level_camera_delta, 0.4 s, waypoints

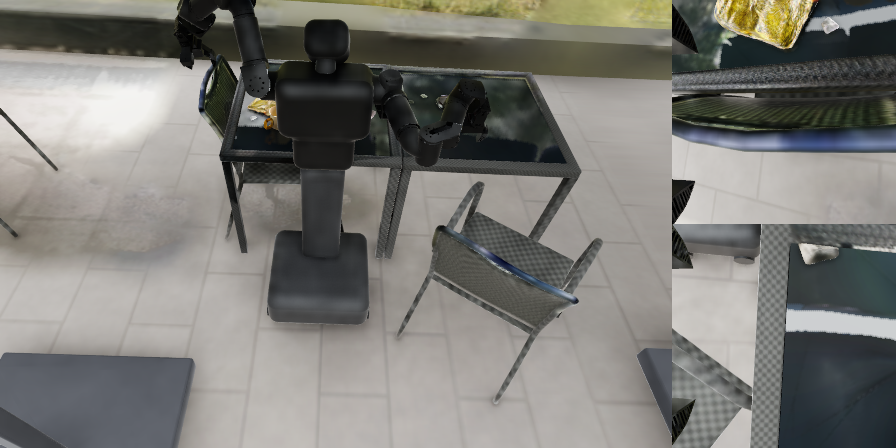R 553 1122 1387, 3 97 26, 100 -4 3, 94. L -538 1079 1788, 14 94 32, -99 15 -1, 94. Camera 1299, 3 76 64, 100 -4 0

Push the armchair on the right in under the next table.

R496598385470534517501 L500500500500500500499
